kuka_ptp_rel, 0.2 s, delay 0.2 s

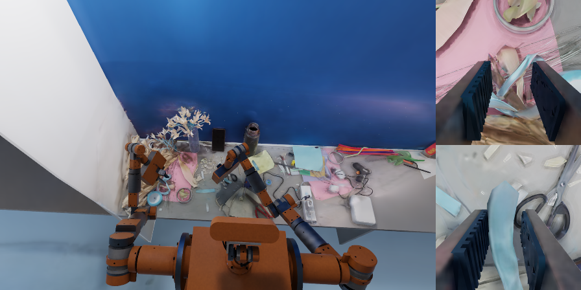R joints 148 -113 -114 -56 13 108 -9, 478 52 83, 10 12 -99, 72 -69 -1, 22. L joints -118 -81 90 -103 -44 133 82, 441 371 100, -12 -40 -91, -96 29 0, 29. Camera -91 47 1273, 55 3 -84, 5 -100 -1

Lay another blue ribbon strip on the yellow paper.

R: PTP_REL {A1 1.02, A2 3.87, A3 1.80, A4 0.31, A5 0.03, A6 0.87, A7 -0.16}
R: GRIP(0.0)
L: GRIP(28.6)
